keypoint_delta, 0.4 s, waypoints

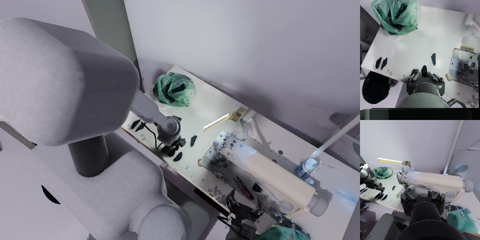R 236 932 220, 31 58 75, 92 2 -39, 89. L -28 1100 502, 9 97 24, 94 0 -35, 25. Camera 1159, -1 86 50, 100 2 0

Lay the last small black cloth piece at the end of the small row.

L525530432506499483526499497
